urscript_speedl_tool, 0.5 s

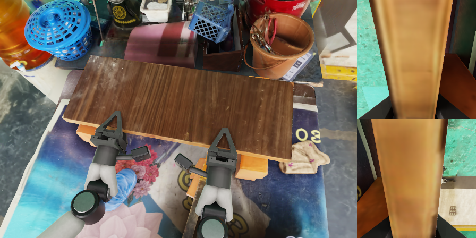R 64 603 216, 19 3 98, 0 -100 3, 27. L -214 604 274, 18 3 98, -1 100 -3, 27. Camera 727, -8 91 40, 100 8 0

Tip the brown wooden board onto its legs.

speedl(in_tool([0.000, -0.016, 0.002, 0.00, 0.00, 0.00]), a=5) # right
rq_move(255) # right
speedl(in_tool([0.001, 0.019, 0.001, -0.01, 0.00, 0.00]), a=5) # left
rq_move(255) # left
